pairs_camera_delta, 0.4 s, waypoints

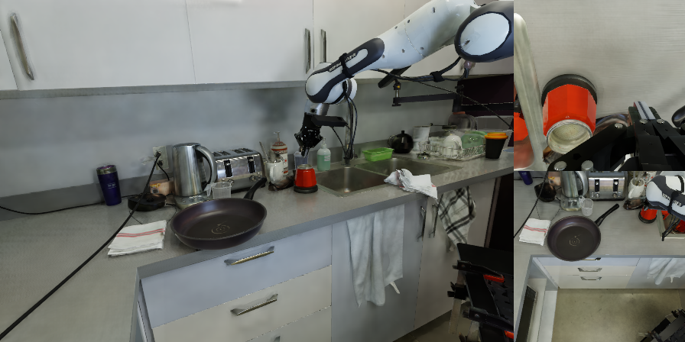R 193 -68 1006, -16 91 38, -92 1 -40, 0. Camera 573, -7 -97 -25

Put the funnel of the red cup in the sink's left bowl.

position x=+28 y=+6 z=+119 rotation rx=+5.5 ry=-8.8 rz=-9.6 grip=+1
